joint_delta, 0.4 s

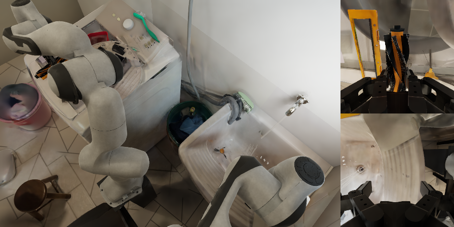R joints 1 -40 0 -154 0 113 45, 327 -205 494, -2 -1 -100, -100 -3 2, 85. L joints 43 26 50 -97 -13 115 44, 28 858 467, -13 2 -99, 9 -99 -3, 25. Camera 28 -81 1300, 30 35 -89, 76 -65 0

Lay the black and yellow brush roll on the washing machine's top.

L538552468480453544536476
